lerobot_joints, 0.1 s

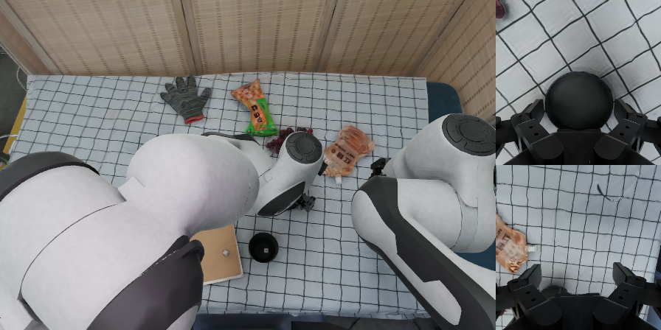R joints 6 -25 -14 -161 -8 136 42, 353 -290 193, 0 0 -100, -100 -5 0, 85. L joints -32 29 -9 -127 10 156 -56, 414 -117 21, 2 -2 -100, -60 -80 0, 85. Camera 154 -18 874, 38 1 -93, 4 -100 0
{"right_j1.pos": 6.3, "right_j2.pos": -25.1, "right_j3.pos": -14.0, "right_j4.pos": -161.1, "right_j5.pos": -8.3, "right_j6.pos": 136.2, "right_j7.pos": 41.6, "right_grip.pos": 100, "left_j1.pos": -31.6, "left_j2.pos": 28.9, "left_j3.pos": -9.0, "left_j4.pos": -126.6, "left_j5.pos": 10.0, "left_j6.pos": 156.0, "left_j7.pos": -56.4, "left_grip.pos": 100}

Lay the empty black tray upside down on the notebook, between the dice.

{"right_j1.pos": 6.3, "right_j2.pos": -25.1, "right_j3.pos": -14.0, "right_j4.pos": -161.1, "right_j5.pos": -8.3, "right_j6.pos": 136.2, "right_j7.pos": 41.6, "right_grip.pos": 100, "left_j1.pos": -32.2, "left_j2.pos": 30.2, "left_j3.pos": -8.6, "left_j4.pos": -125.0, "left_j5.pos": 10.1, "left_j6.pos": 154.8, "left_j7.pos": -56.5, "left_grip.pos": 100}
